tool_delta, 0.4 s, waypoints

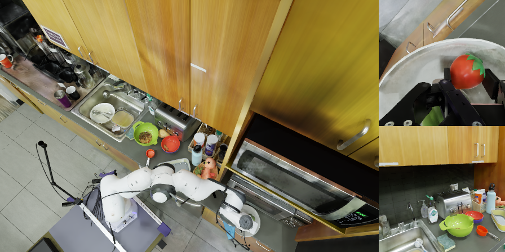R 309 1518 183, 9 98 15, -24 -13 96, 45. Camera 1566, 0 87 50, 100 0 0

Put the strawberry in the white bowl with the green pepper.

R492504500501500500460
